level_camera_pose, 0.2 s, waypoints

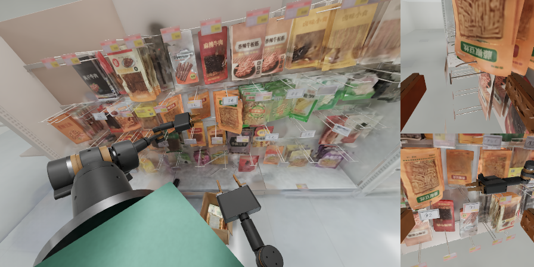R 31 556 340, -26 -5 96, -96 1 -26, 72. L -80 445 715, 99 -9 10, -10 0 99, 53. Base. Head 49 43. Camera 1356, -10 62 78, 99 16 0
R508639335474495596404501474072 L480611429599491510490500599053 B500500500 E500500

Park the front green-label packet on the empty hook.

L482613432599491510490500599054 B500500502 E499500
